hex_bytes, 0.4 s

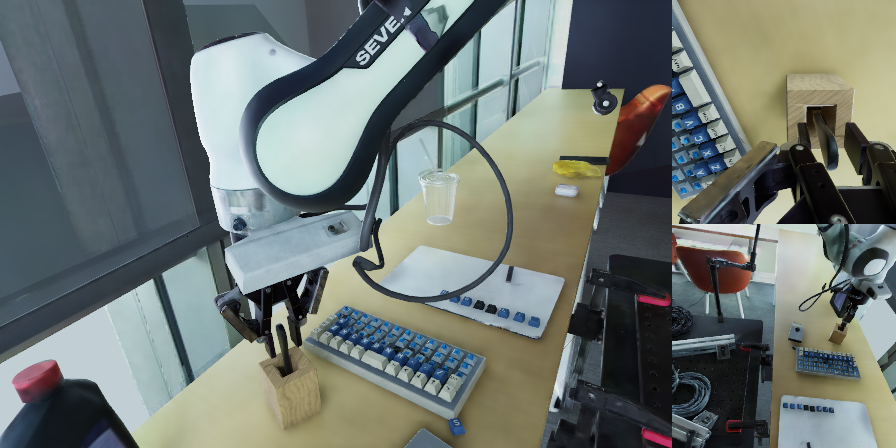R -97 336 405, 0 100 0, -85 0 -52, 32. Camera 450, -4 41 91, 100 9 0

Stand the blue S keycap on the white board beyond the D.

9DF74D6437FE80488CA27
